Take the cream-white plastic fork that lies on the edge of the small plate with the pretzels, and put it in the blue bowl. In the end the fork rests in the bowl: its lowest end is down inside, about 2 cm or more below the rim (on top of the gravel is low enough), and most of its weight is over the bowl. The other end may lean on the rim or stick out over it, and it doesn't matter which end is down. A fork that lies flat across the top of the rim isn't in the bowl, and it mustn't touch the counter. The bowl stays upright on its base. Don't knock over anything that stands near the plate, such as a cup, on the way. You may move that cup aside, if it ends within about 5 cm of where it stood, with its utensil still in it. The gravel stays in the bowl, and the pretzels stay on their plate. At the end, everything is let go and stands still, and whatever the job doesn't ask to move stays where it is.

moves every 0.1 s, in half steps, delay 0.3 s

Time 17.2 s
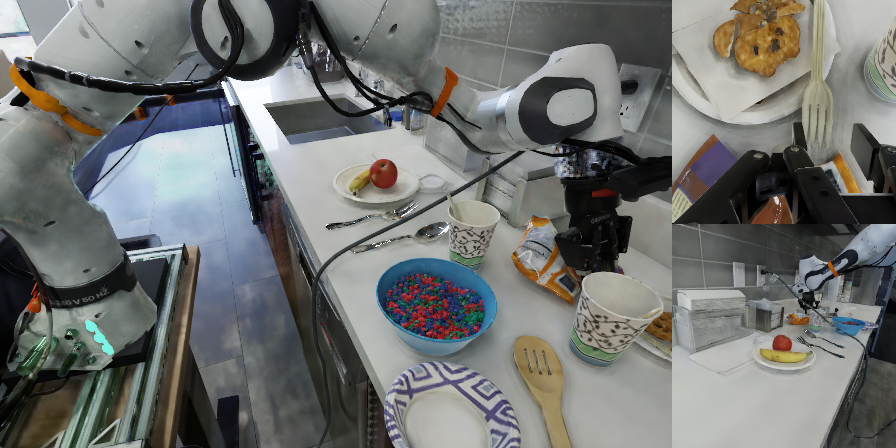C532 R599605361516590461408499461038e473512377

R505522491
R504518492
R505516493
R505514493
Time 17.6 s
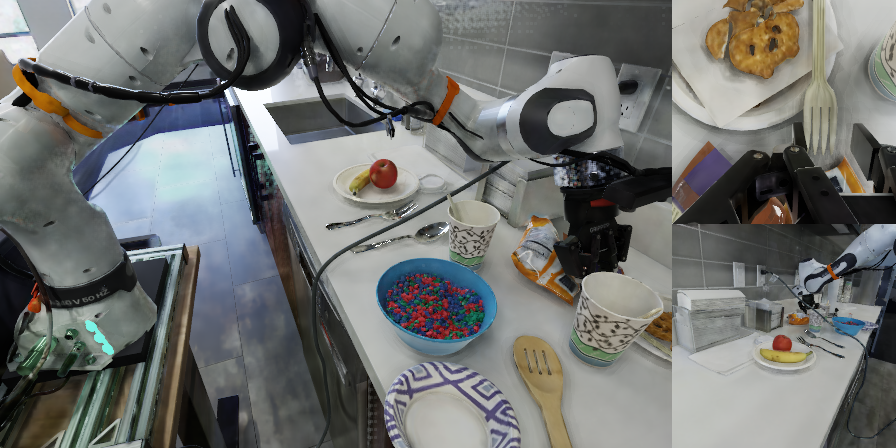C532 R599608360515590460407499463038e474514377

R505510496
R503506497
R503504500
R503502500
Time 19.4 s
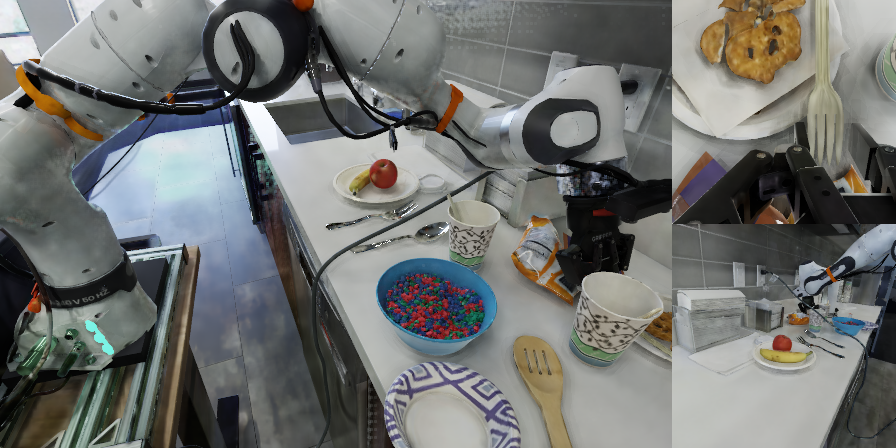C532 R600610359515591461407500464025e475516376

R499500498500500500476
R499500498500500500476
hold
hold
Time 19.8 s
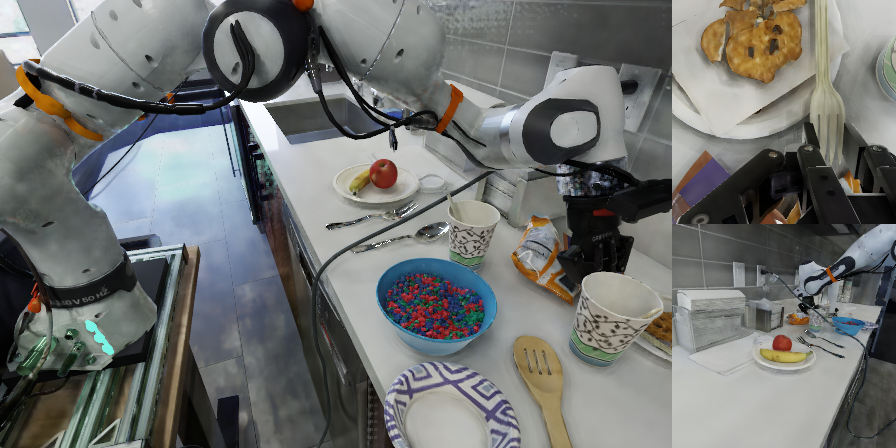C532 R600610359515591461407500463023e475516376

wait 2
R499484498
R499470498
R497426503
R492384506
R485350510
R477334513
R452340520501500504490
R429354524502498506490
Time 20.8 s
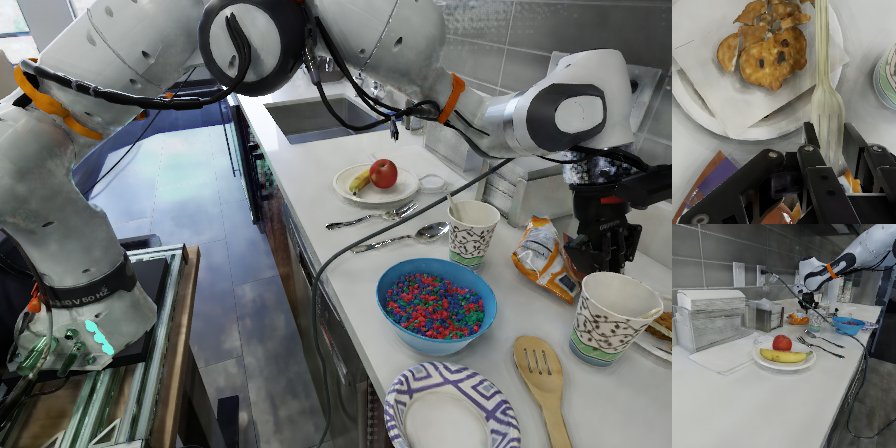C532 R601600359517591461407501463023e473512376

R404396524503496507490
R383432520505494509490
R369460516506492511490
R365478514505492509490
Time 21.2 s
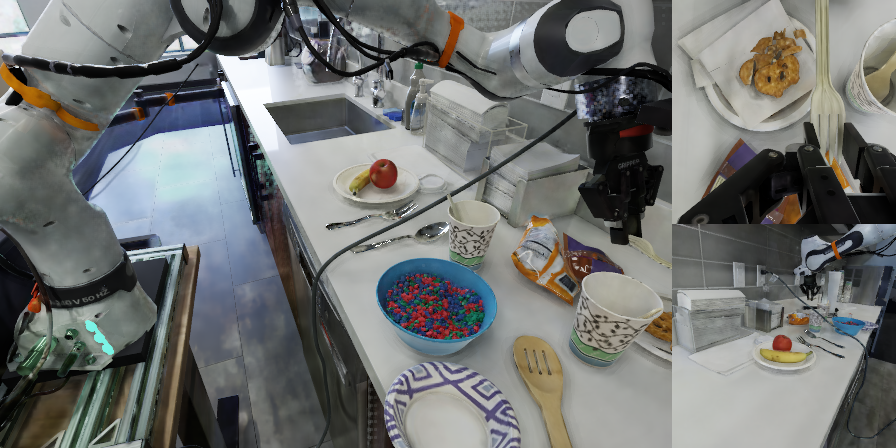C532 R598577362518591462408502462023e467500376

R364486512505490506490
R364488512505488503490
R364492512505486503490
R364494512505486503490
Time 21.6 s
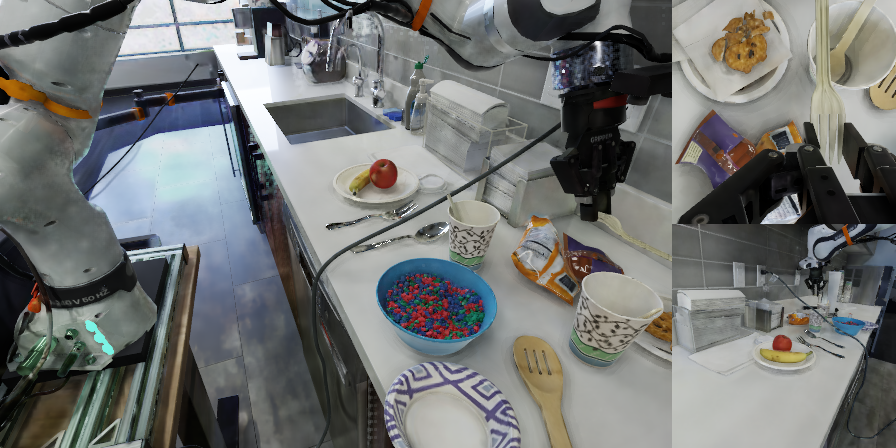C532 R582573364513593466409498459023e456485375

R364496512505486503490
R366502513507484502490
R369508513507484502490
R371510512508484501490
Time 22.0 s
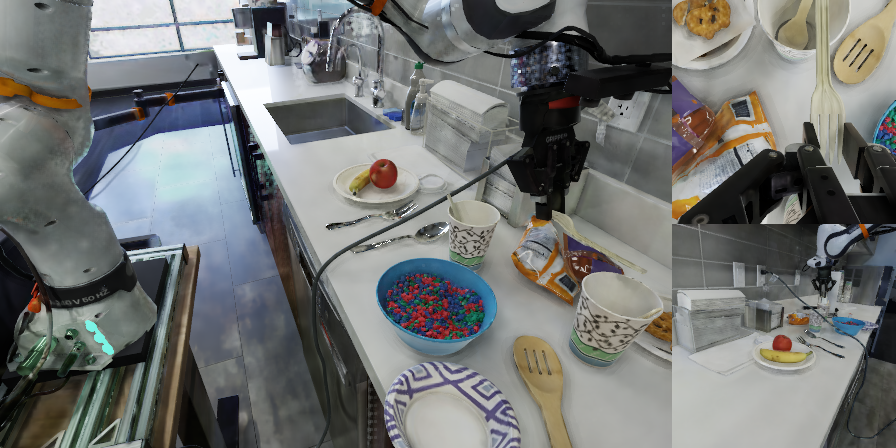C532 R567573366512595470411497454023e445475373

R372514510510482502490
R374516509511482501490
R375518511513484503490
R376518512513484503490
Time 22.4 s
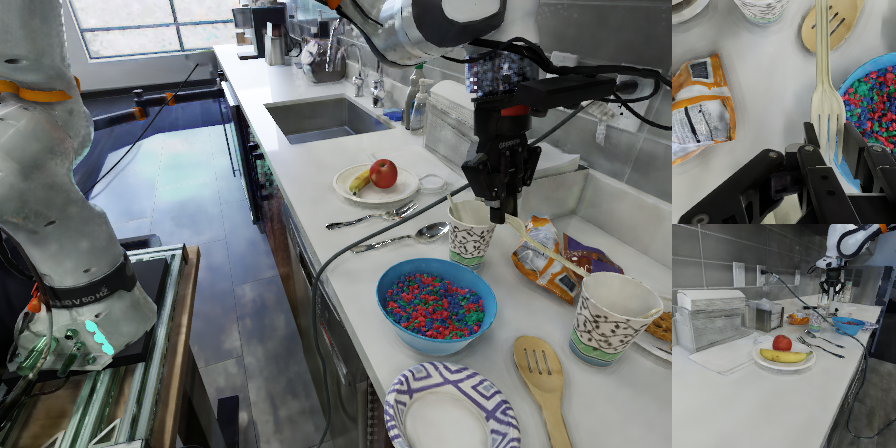C532 R554576367511596474414496449023e436469371

R378518514514484502490
R386516515514484502490
R408508513510488500490
R419504511510490500490
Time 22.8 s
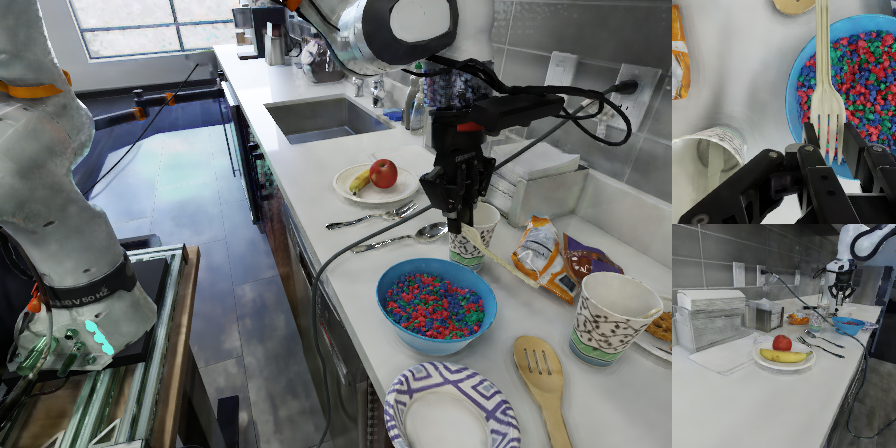C532 R537581368509598480419496441023e426464369

R431502510509492498490
R436502510509492498490
R442500508506492498490
R449500507506494498490
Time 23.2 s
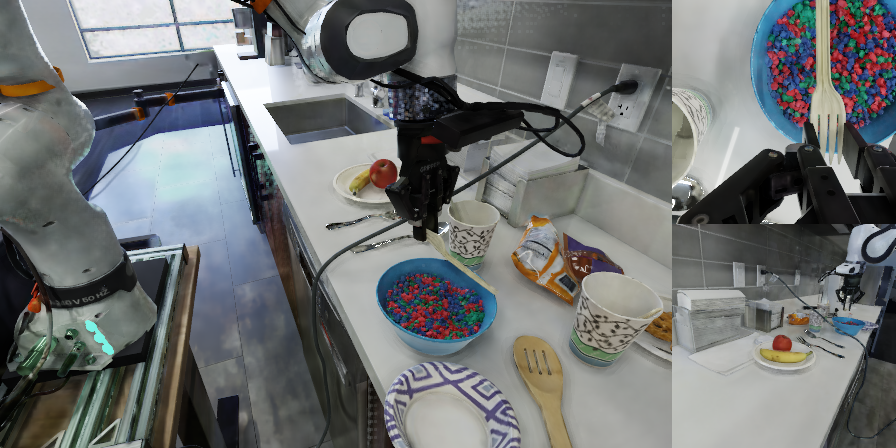C532 R527583369508598484422496438023e419461368

R457498507506494498490
R461496506506496498490
R464496506505496496490
R465496505505496496490
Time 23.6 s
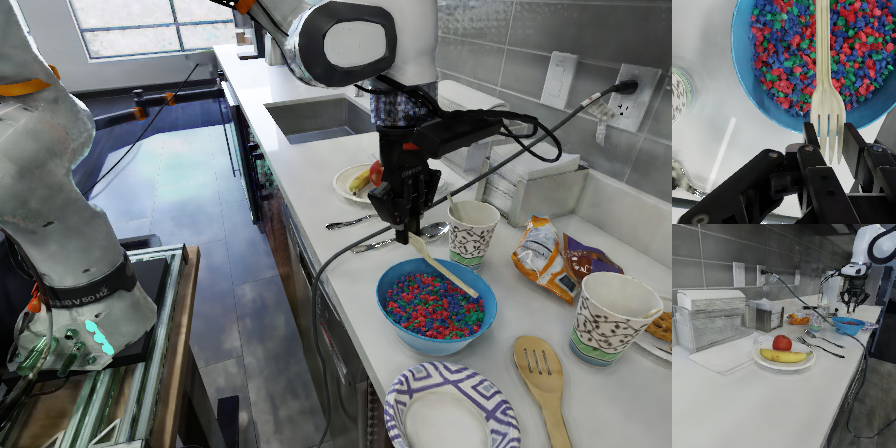C532 R523584370507599486424496436023e416461367

R465496505505496496490
R473494504505496496490
R477492503505498496490
R483490504503498495490
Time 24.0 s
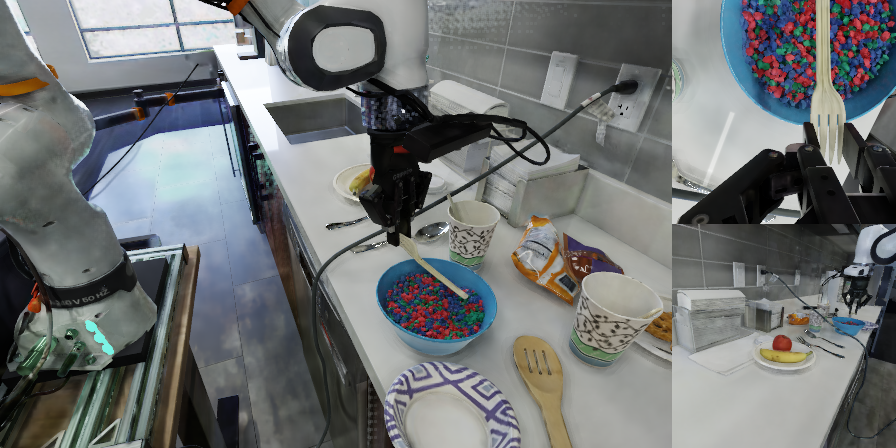C532 R519585370506599487425496434023e414460366

R486490501
R486490501
R486492501
R486492501
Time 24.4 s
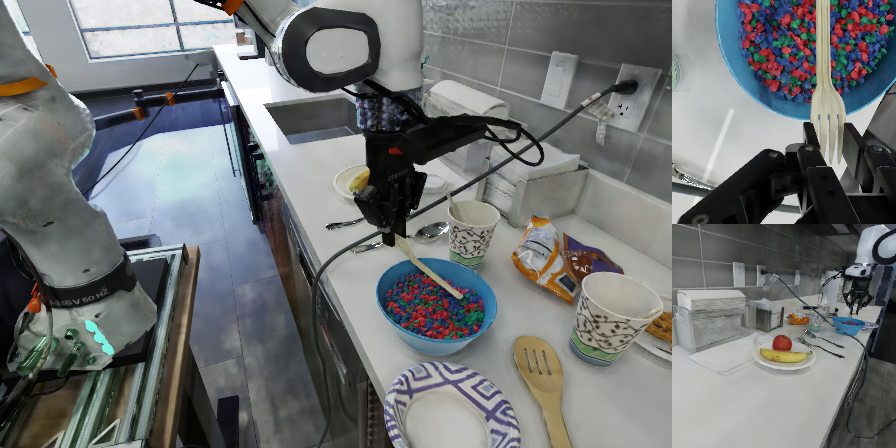C532 R519585371506599488425497434023e413460366

R488494502
R493496501
hold
hold
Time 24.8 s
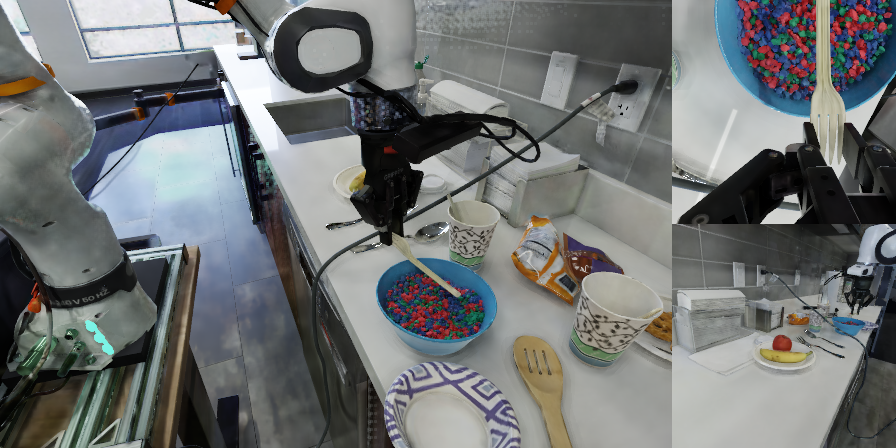C532 R517585371508599489425499433023e410459366

R504502502
R506502501
R506502501
R506502501
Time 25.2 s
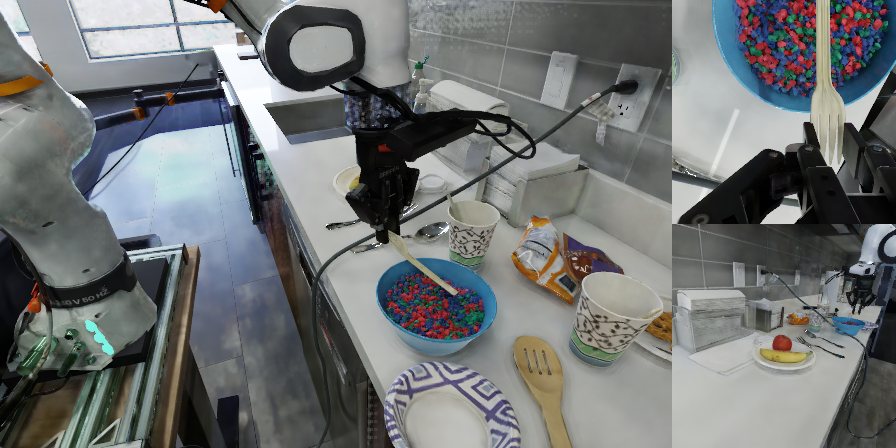C532 R516584371509599489425499433023e409459366

R506502501
R506502501
R506502501
R504502499
R504502499
R504502499
R504502499
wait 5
